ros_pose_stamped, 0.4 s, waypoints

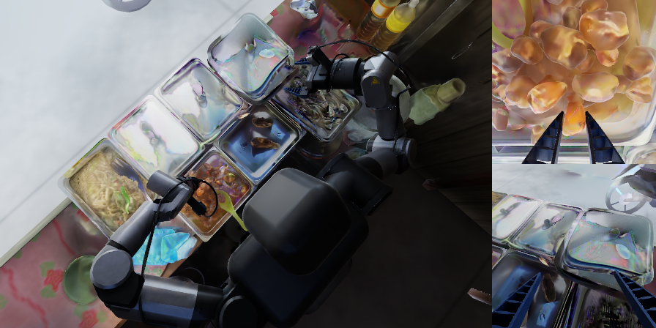R 341 -422 289, 76 29 -58, 37 -93 1, 101. L 362 135 69, 4 -2 -100, 3 100 -2, 27. Camera 147 15 1049, 12 -12 -98, -72 -70 0
right_pose: {position: {x: 0.3413, y: -0.4223, z: 0.2885}, orientation: {x: -0.873, y: -0.168, z: -0.450, w: 0.081}}
right_gripper: {position: 0.1010}
left_pose: {position: {x: 0.3619, y: 0.1346, z: 0.0687}, orientation: {x: 0.017, y: 1.000, z: -0.009, w: 0.020}}
left_gripper: {position: 0.0273}

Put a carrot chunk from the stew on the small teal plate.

left_pose: {position: {x: 0.3621, y: 0.1350, z: 0.0689}, orientation: {x: 0.017, y: 1.000, z: -0.011, w: 0.020}}
left_gripper: {position: 0.0196}
